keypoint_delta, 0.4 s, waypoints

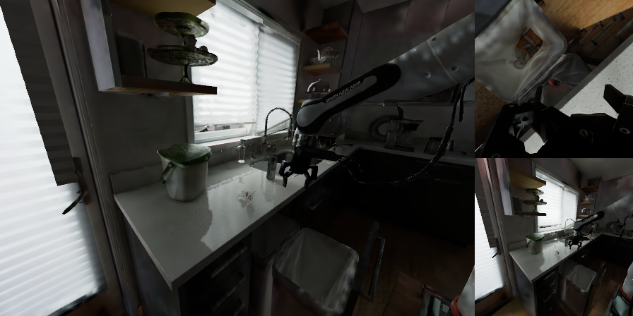R 243 316 630, -11 99 -11, -99 -12 -7, 84. Camera 441, 1 29 96, 100 -2 0

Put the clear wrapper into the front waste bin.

R350523505456510509476478596
